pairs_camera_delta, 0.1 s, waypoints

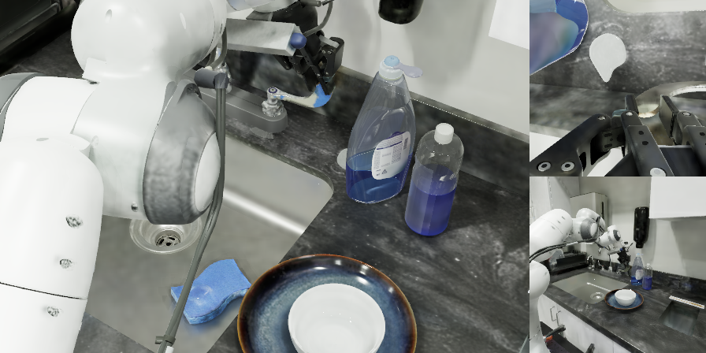R 84 -141 1218, 37 66 65, -75 -21 63, 28. Camera 873, 0 -71 -71

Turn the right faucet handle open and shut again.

position x=+14 y=-17 z=+23 rotation rx=+2.6 ry=-10.1 rz=-11.1 grip=-28
